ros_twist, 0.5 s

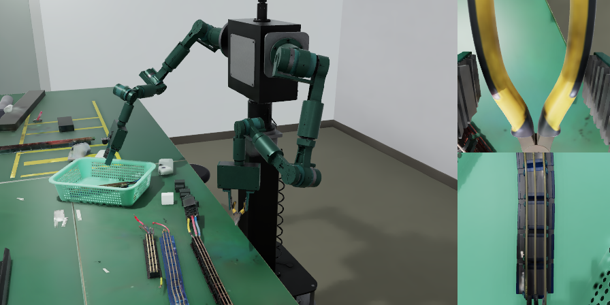R 577 -299 163, 43 -3 -90, -5 -100 1, 79. L 190 281 128, 1 1 -100, -87 50 0, 52. Base. Camera 795 1723 907, -34 -87 -34, -93 37 0

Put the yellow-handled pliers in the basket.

right_twist: {linear: {x: 0.000, y: 0.000, z: 0.000}, angular: {x: 0.00, y: 0.00, z: 0.00}}
right_gripper: {position: 0.080}
left_twist: {linear: {x: -0.001, y: -0.003, z: 0.025}, angular: {x: -0.01, y: 0.00, z: 0.00}}
left_gripper: {position: 0.039}
cmd_vel: {linear: {x: 0.000, y: 0.000}, angular: {z: 0.000}}
